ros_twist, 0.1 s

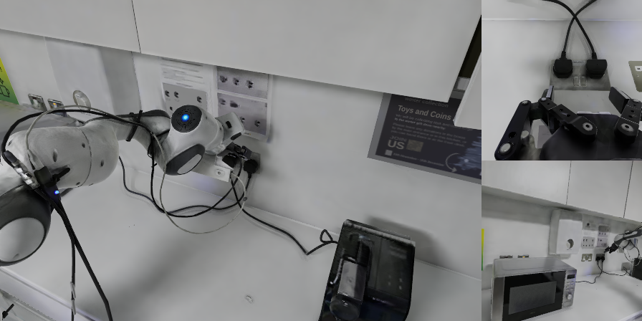R 744 -136 276, 70 0 -71, -1 100 0, 87. Camera -54 -546 880, 74 36 -57, 44 -90 0

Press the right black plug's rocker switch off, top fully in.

finished: true
